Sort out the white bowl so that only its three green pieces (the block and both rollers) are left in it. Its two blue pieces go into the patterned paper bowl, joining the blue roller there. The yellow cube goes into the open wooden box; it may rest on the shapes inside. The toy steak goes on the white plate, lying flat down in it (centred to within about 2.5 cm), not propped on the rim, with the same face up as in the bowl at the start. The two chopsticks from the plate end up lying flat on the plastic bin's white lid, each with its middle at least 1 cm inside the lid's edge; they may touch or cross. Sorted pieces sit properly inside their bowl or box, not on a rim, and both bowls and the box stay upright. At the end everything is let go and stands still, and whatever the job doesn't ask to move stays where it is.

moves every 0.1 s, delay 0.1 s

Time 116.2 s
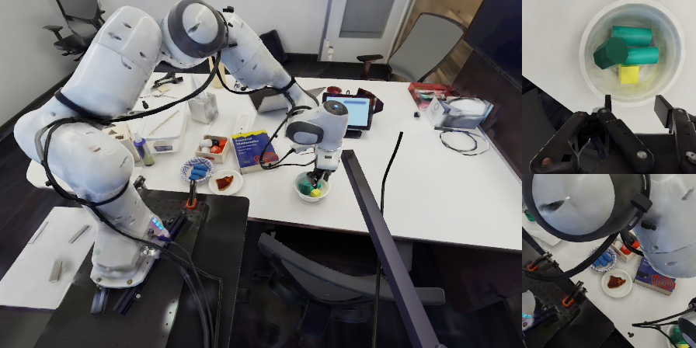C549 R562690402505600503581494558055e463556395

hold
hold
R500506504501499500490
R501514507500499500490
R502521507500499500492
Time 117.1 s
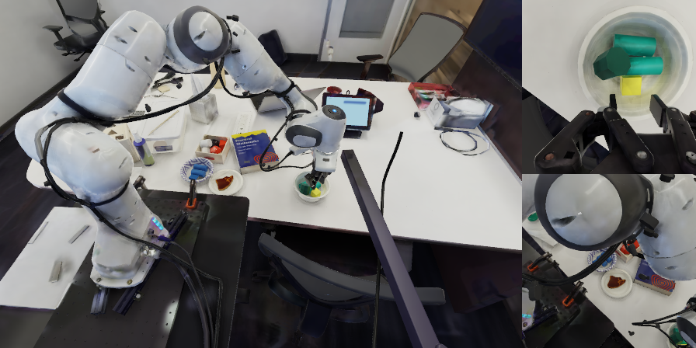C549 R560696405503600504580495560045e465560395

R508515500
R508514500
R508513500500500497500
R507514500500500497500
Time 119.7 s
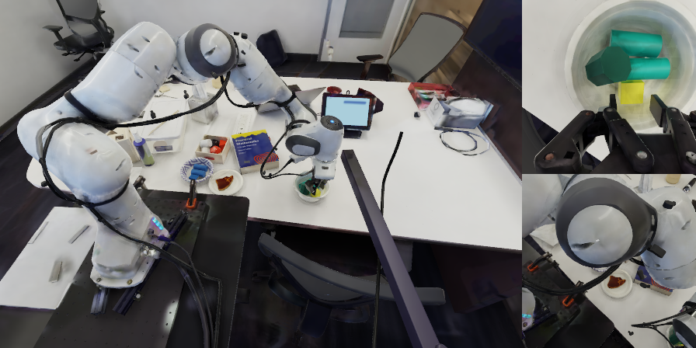C549 R562705405505600505580494560045e468567395

R503517499
R503514499
R504510500
R503507500
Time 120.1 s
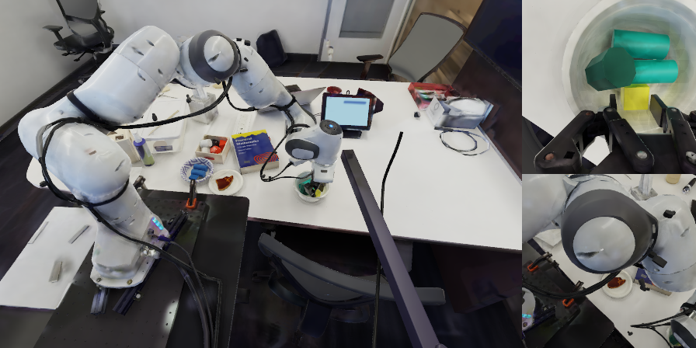C549 R562709405504600504580494560045e469570395

R503504501
R502503500499500499460
R502502500499500499460
R502502500499500499460
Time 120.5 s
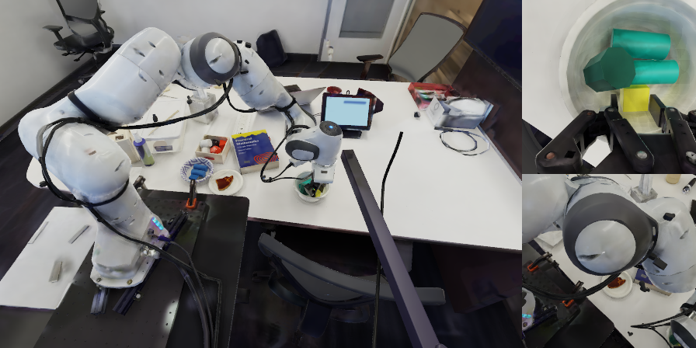C549 R562710405505600504580494560038e469571395

R501502500499500500467
R501502500499500500471
R500502499499500500471
R500502499499501500471
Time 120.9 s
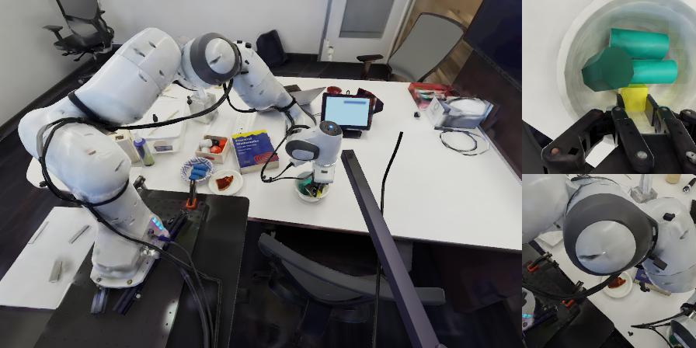C549 R563710406505600504580493560029e469571395

R500502499
R500502499
R500502499
R500502499
R498499498
R496497496
R495491494
R495485493
R496475492
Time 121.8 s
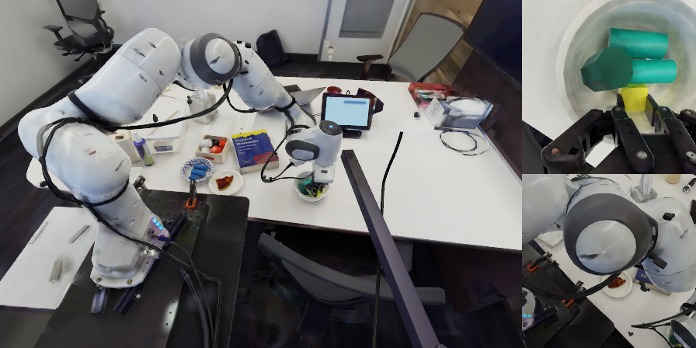C549 R563710405505600504580493560029e469571396

R496465492
R497452495
R495441499
R488442502502499504490
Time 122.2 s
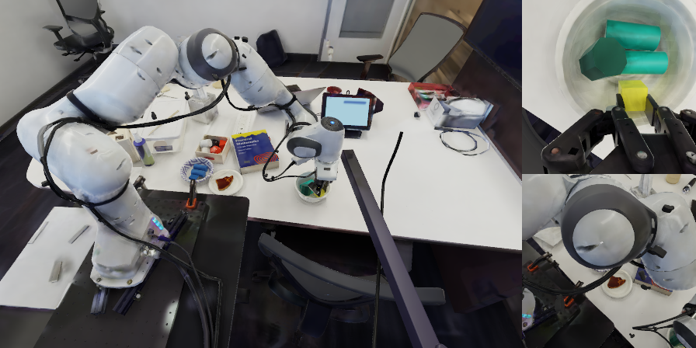C549 R566704404508600502579492560029e467569396

R481448503502498505490
R478463501502499505490
R477476498501499505490
R479485496501500505490
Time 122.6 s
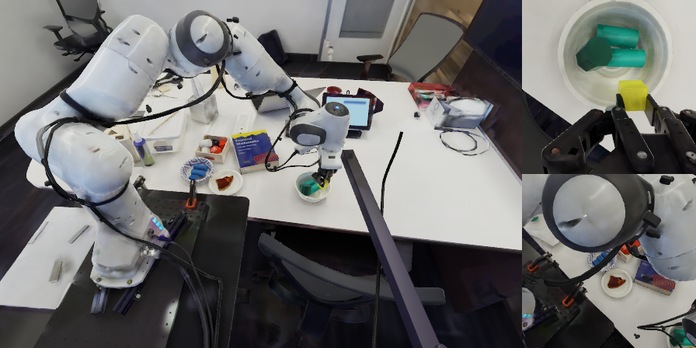C549 R567693406509600503579491561029e465562396

R481488495501500505490
R483488495501500505490
R485487496501500504490
R487487498501500503490
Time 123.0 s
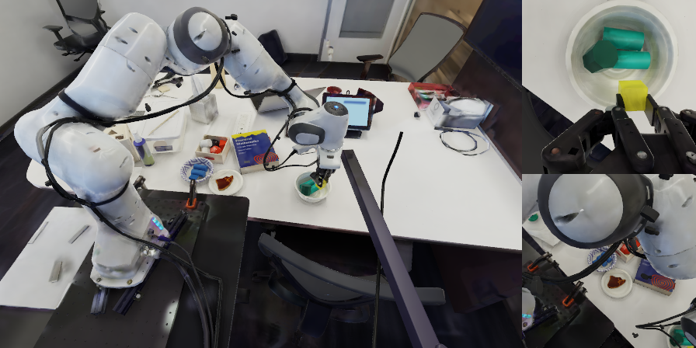C549 R565693405507600503579493561029e464560396

R491488500
R494491502
R498495501
hold
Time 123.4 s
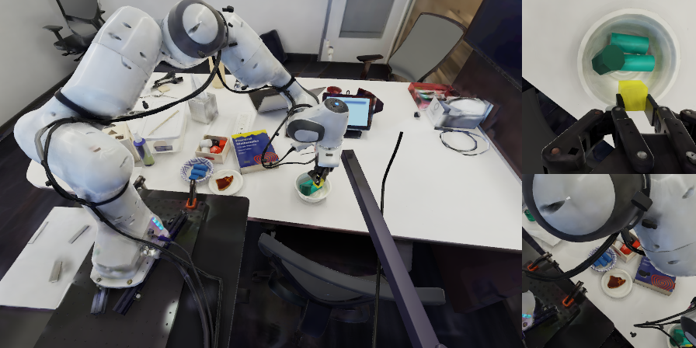C549 R562689405504600504579494561029e463556395

R502503500
R502504500
R503504500
R503503500
R503503500
R503503500
R503503500
R503503500
R504502501
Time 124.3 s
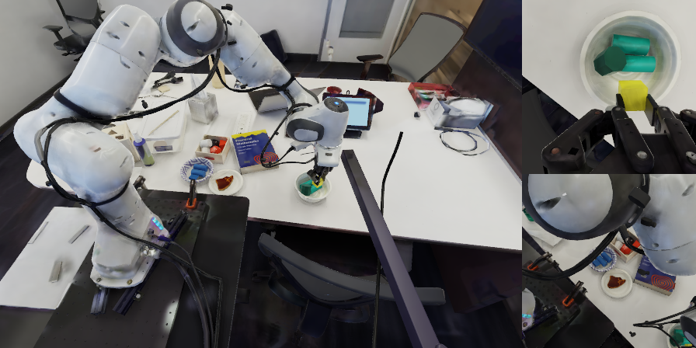C549 R561689404504600504579494561029e463555395

R504501501
R504501502
R503500501
R502500500
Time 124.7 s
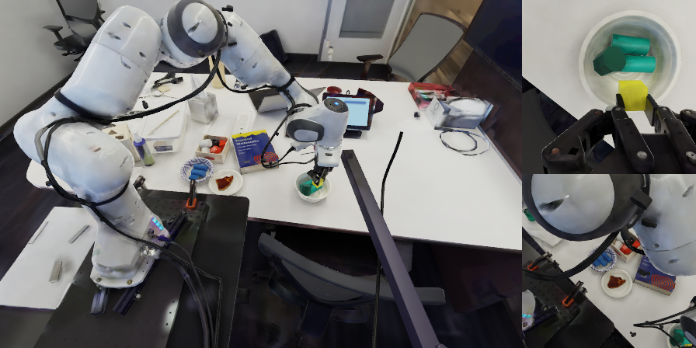C549 R561689405504600504579494561029e463556395

R502500499
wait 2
R497499502500500500490
R493498505500499501490
R484497510500497501490
R476496516500495502490
R464494521500493502490
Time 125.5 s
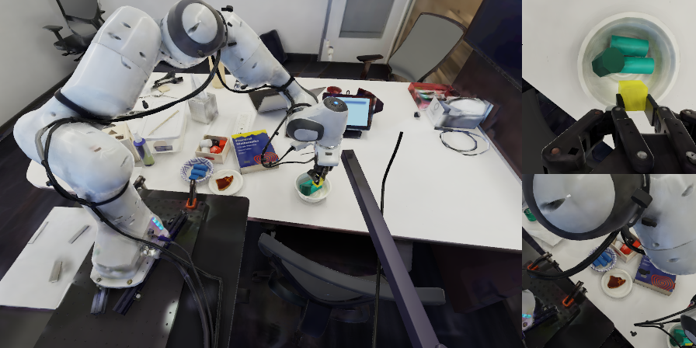C549 R561689406504600503578494562029e462556396

R455491524500492503490
R449488525500492503490
R447485524501491503490
R447483523501491503490
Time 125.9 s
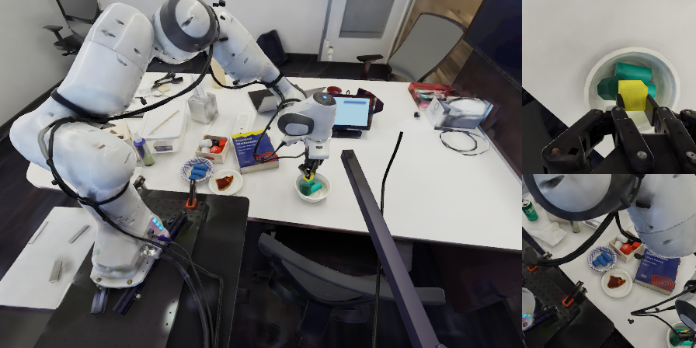C549 R552690414502600503574496567029e457554398

R446483521501491504490
R447484521501491504490
R446484521501491504490
R446485521501491504490
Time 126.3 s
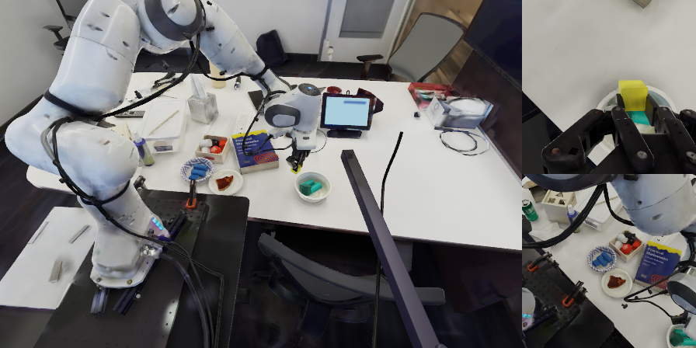C549 R539687422500600502568498573029e449549400

R446485521501491504490
R446486522502491504490
R446487522502491504490
R447487521502491504490
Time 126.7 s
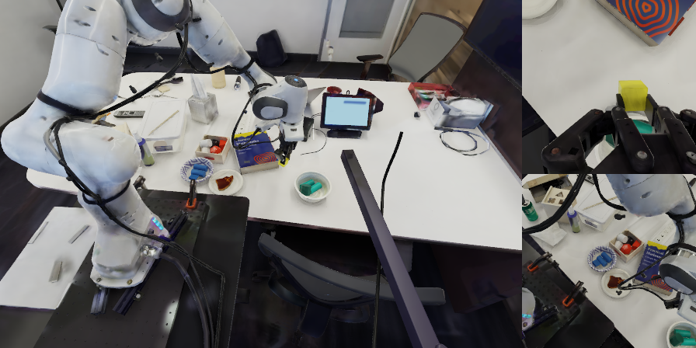C549 R527685430497600502561500579029e442545401

R447488521501491503490
R447489521501491503490
R448490521501492503490
R448492520502492504490
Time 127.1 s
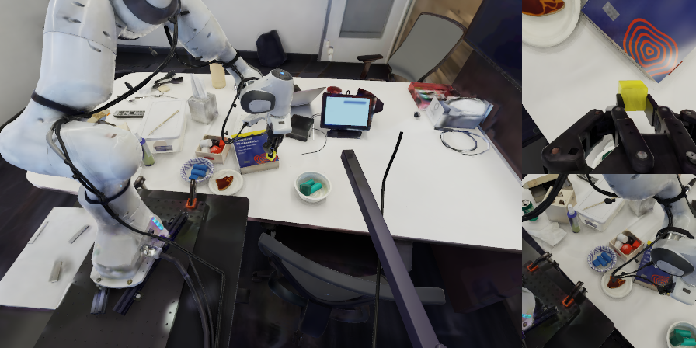C549 R514684437494600502554502584029e436541401

R448493520502493504490
R449493519501493504490
R449494520501492503490
R449495520501492503490
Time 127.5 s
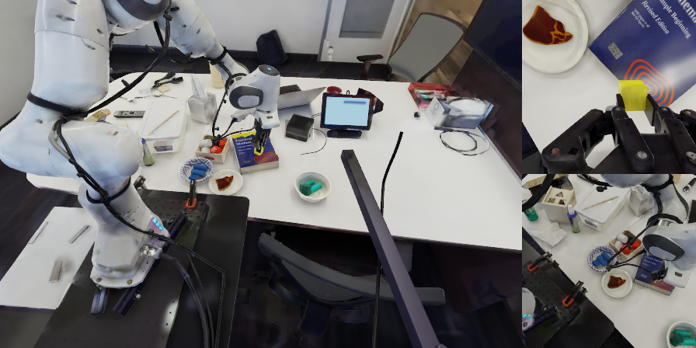C549 R501684445491600502546502589029e431540401

R449496520501493503490
R450497520501493503490
R450497520501493503490
R451497520501494503490
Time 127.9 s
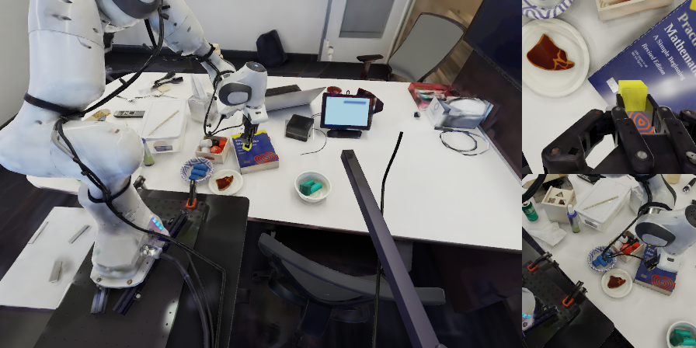C549 R488685453488599502538502592029e427539402

R452497520501494503490
R452497521501494503490
R454498522501493503490
R454499524501493503490
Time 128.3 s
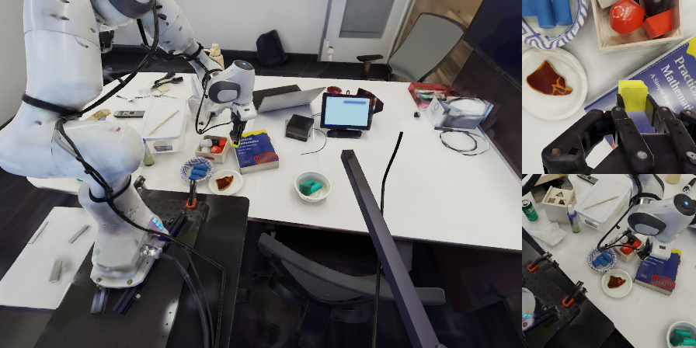C549 R475686459485599502531503595029e422539402

R455501524501493503490
R456504524501494503490
R459511522501494503490
R462518521501494502490
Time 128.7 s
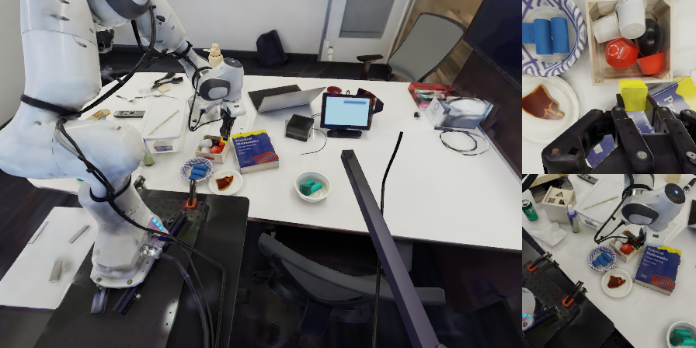C549 R462687467482598503522502597029e419540403

R474527515500495501490
R484533509500497501490
R493533505
R497530503
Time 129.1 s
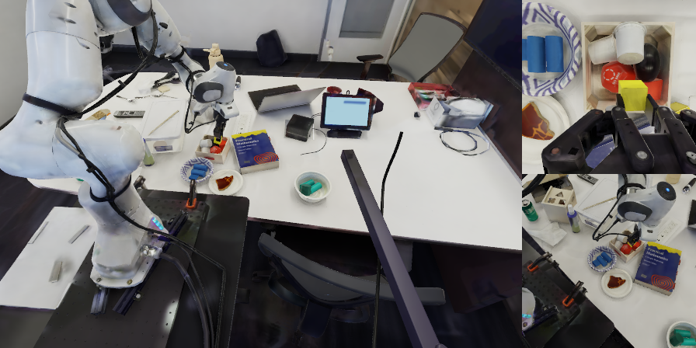C549 R454693470480598501517502598029e418544405

R499523504
R498517504
R497510505
R496505505
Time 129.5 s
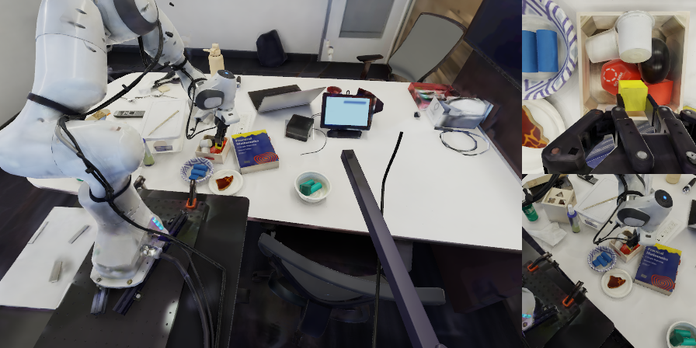C549 R454700470481598500517503598029e419549408

R496502504502499501514
R495501504502499501512
R495501503502499501512
R496501502502500501506
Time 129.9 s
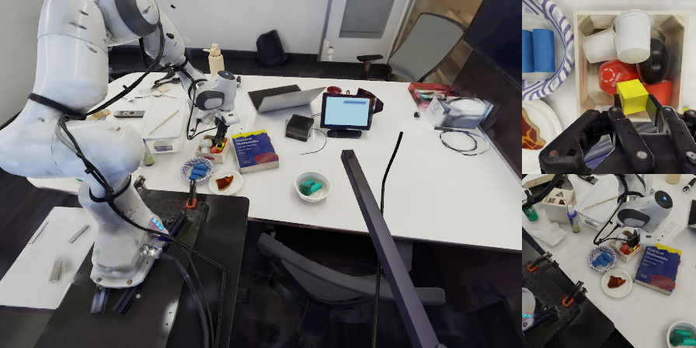C549 R454701471481598501517503599039e419550409

R498501501
hold
hold
hold
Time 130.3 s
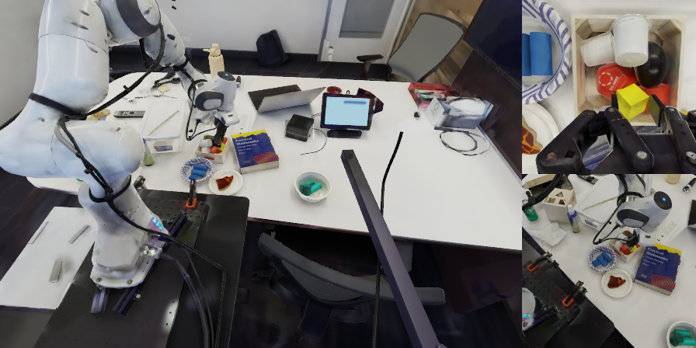C549 R453701472480598502517501599042e419550409

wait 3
R498491496
R498483494
R498471494
R498460494
R498446496499500500540
R497436495498500501540
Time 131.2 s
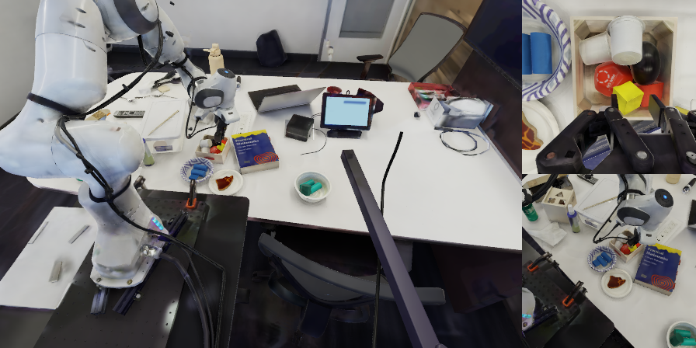C549 R454697473481598504517499599043e419547407

R494436493497500501540
R493439489497501502536
R492457486496501502527
R492473484496501502518
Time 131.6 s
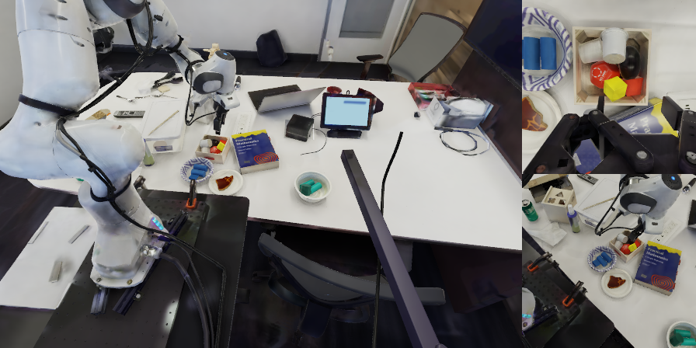C549 R455681475481598506516497599074e417538402

R493486484495501501510
R494493485495501501500
R495495487495502501500
R496494489495502501500
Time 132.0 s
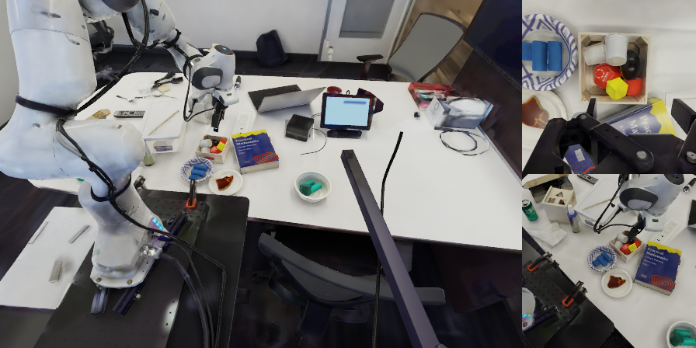C549 R454678474480598506515497599088e417534399

R497493492497501501500
R497493495
R498495497
R499497498
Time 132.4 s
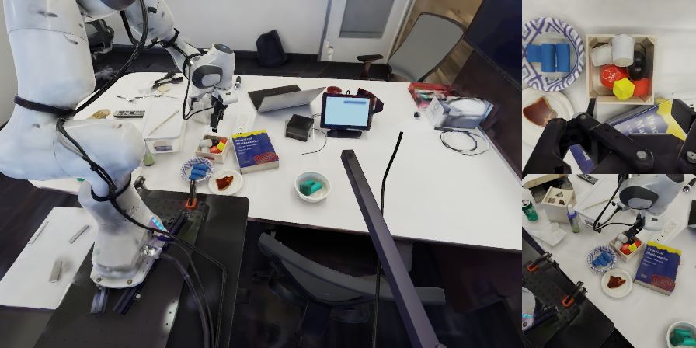C549 R453677472480598502517501599088e416533398

hold
hold
R500502501
R500502502
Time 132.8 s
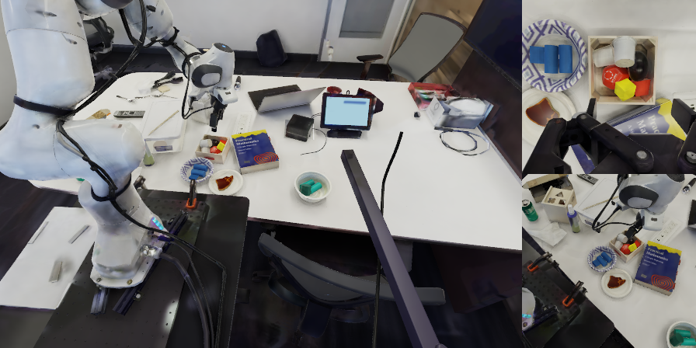C549 R453676471479598502517501599088e416533398

R501502502
R501502502
R501502502
R501502502
R501502502
R501502502
R501502502
R501502502
R501502502
R501502502
R501502502
R501501502
R501501502
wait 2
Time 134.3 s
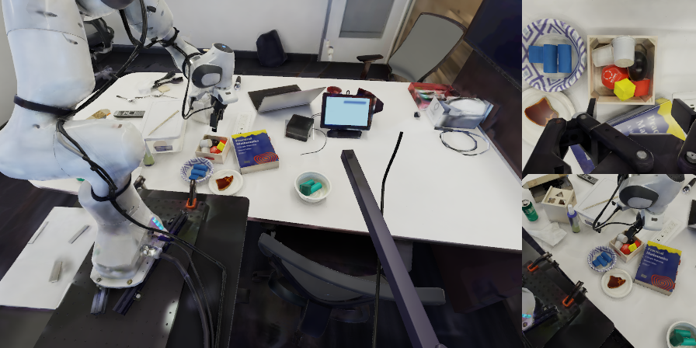C549 R453676471479598502517501599088e416533398

done
